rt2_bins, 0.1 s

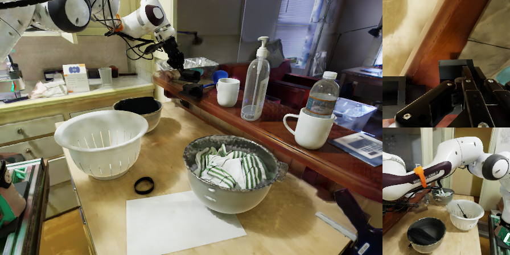R 713 398 225, 40 -23 -89, 75 64 17, 10. Camera 282 -594 469, 40 80 -45, 90 -43 4

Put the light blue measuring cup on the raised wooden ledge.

0 128 128 126 129 128 128 255
